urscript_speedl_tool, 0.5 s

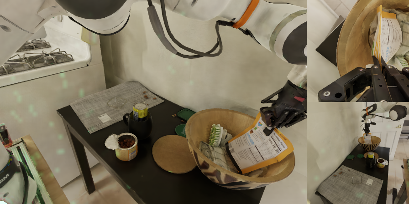R 363 333 378, -8 99 10, -100 -7 -5, 5. Camera 514, 2 54 84, 100 -4 0

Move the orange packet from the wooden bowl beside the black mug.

speedl(in_tool([0.001, 0.004, -0.001, 0.00, 0.00, 0.00]), a=5)
rq_move(254)
